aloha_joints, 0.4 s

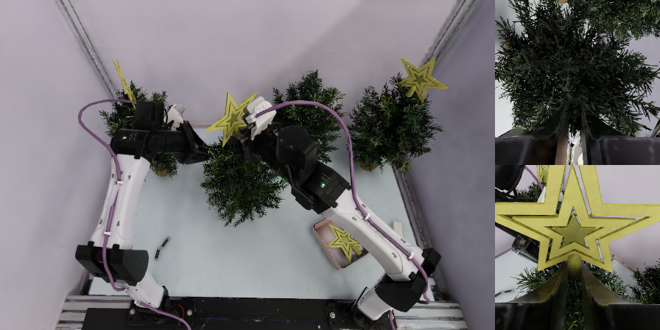R joints 48 96 110 -16 4 -5, 349 68 454, 71 70 -5, 70 -71 9, 18. L joints -6 98 114 -66 40 -38, 365 147 350, 44 -69 -58, 9 -61 79, 12. Camera -82 33 980, 55 2 -84, 2 -100 -1
[-0.101, 1.718, 1.997, -1.147, 0.694, -0.672, 0.13, 0.842, 1.684, 1.917, -0.279, 0.067, -0.089, 0.20]

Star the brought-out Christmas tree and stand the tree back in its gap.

[-0.101, 1.718, 1.997, -1.146, 0.694, -0.672, 0.00, 0.843, 1.666, 1.840, -0.222, 0.066, -0.088, 0.00]
